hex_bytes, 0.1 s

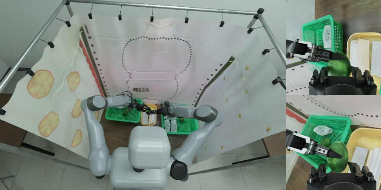R 87 1266 572, -65 72 23, 75 57 33, 59. L 77 1261 593, 72 69 0, -69 72 3, 58. Camera 1468, 2 85 52, 100 -2 0

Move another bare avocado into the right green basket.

7FF8068008008008006FB800800800800800800674
